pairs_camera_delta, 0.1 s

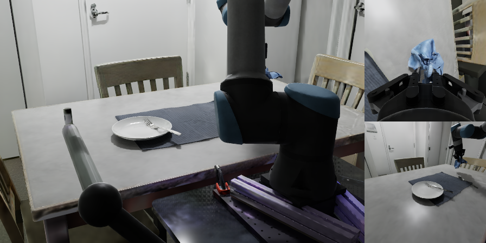R 294 -203 1498, 47 81 36, 88 -47 -9, 24. Camera 504, 0 -93 -36

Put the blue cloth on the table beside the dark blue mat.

position x=+68 y=+2 z=+20 grip=-24
